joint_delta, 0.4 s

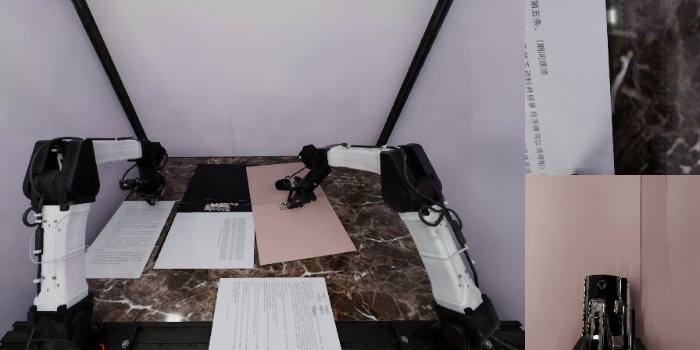R joints 28 139 113 -54 -32 -70, 414 -107 19, -11 53 -84, 99 15 -3, 28. L joints 0 130 103 -60 -12 -88, 441 437 14, 1 22 -98, 100 -2 0, 38. Camera -87 1 582, 76 0 -64, 0 -100 -1

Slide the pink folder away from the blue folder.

R446394334579512515484 L499500480506478488501
